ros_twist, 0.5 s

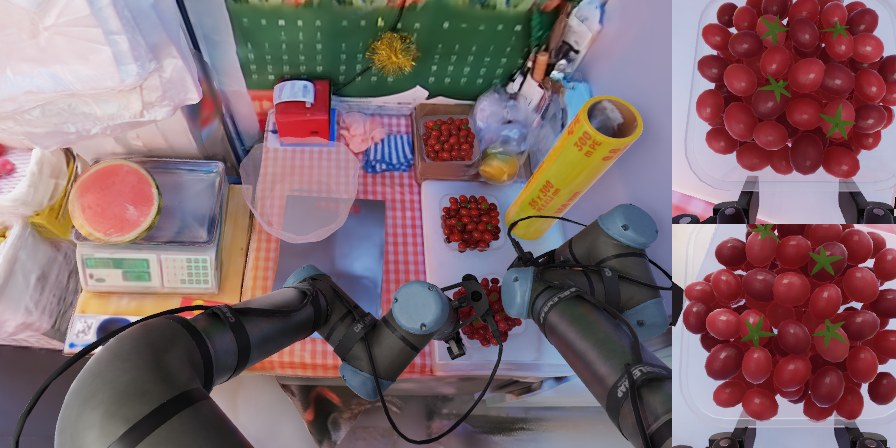R 359 -383 44, -10 27 -96, 94 34 0, 56. L 311 -246 43, 13 -39 -91, -94 -34 1, 56. Camera 76 -8 979, 44 -1 -90, 0 -100 1

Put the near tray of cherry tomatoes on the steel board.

right_twist: {linear: {x: -0.003, y: 0.006, z: 0.007}, angular: {x: 0.00, y: 0.00, z: 0.00}}
right_gripper: {position: 0.056}
left_twist: {linear: {x: 0.003, y: -0.005, z: 0.010}, angular: {x: 0.00, y: 0.00, z: 0.00}}
left_gripper: {position: 0.056}
